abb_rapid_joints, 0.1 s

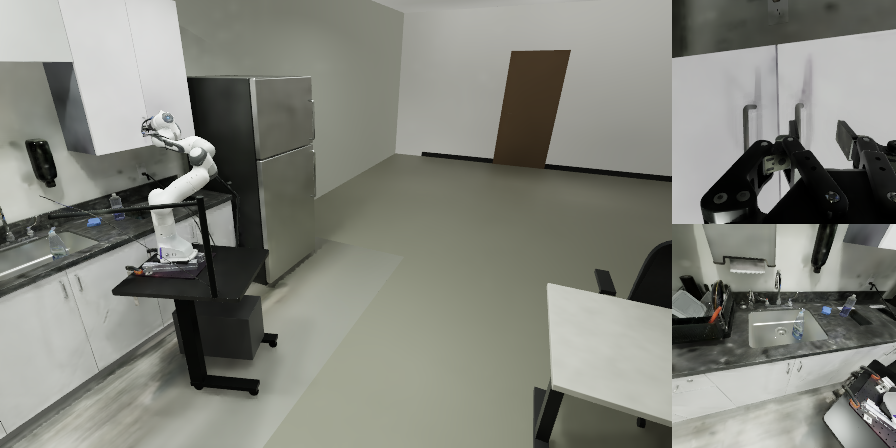R joints 33 -64 -64 -110 -74 148 19, 351 -582 582, 76 -57 -31, 61 79 3, 44. Camera -1179 1818 972, 10 -91 -39, -99 -11 0
MoveAbsJ [33.5,-64.3,-63.9,-109.7,-73.8,147.7,19.5], vmax, fine, tool0;
g_MoveTo 44.0;

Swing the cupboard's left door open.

MoveAbsJ [44.0,-59.9,-68.5,-96.9,-71.7,144.3,15.7], vmax, fine, tool0;
g_MoveTo 44.3;
